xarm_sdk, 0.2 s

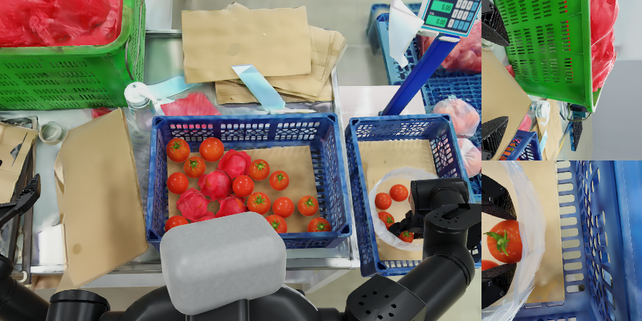R 297 -561 53, -9 4 -100, 8 100 4, 60. L 377 455 509, 90 -34 -26, -35 -94 1, 92. Camera 12 -26 1397, 38 -1 -92, -2 -100 1
right.set_servo_cartesian([297.1, -561.2, 53.4, 177.9, -5.3, 175.5])
right.set_gripper_position(549)
left.set_servo_cartesian([376.5, 454.7, 509.3, 177.7, -75.2, -18.5])
left.set_gripper_position(850)

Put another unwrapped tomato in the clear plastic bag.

right.set_servo_cartesian([297.5, -561.1, 53.1, 178.1, -5.3, 175.6])
right.set_gripper_position(533)
